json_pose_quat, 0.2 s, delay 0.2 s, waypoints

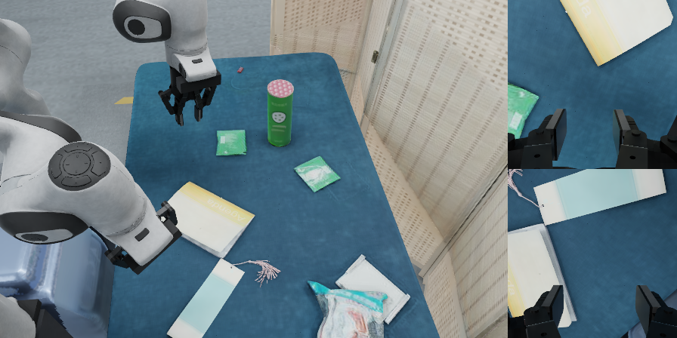R 350 -167 214, 9 20 -98, -77 -61 -19, 54. L 413 180 220, -9 -7 -99, -91 -39 11, 36. Camera 506 -583 932, 5 63 -77, 100 -9 0
{"right": {"position": [0.350, -0.167, 0.214], "rotation": [0.109, -0.898, 0.427, 0.002], "gripper": 0.054}, "left": {"position": [0.413, 0.180, 0.220], "rotation": [0.054, 0.834, -0.549, -0.018], "gripper": 0.036}}

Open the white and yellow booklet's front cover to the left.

{"right": {"position": [0.362, -0.135, 0.173], "rotation": [0.158, -0.940, 0.302, 0.000], "gripper": 0.036}, "left": {"position": [0.447, 0.155, 0.180], "rotation": [0.068, 0.858, -0.509, -0.023], "gripper": 0.012}}
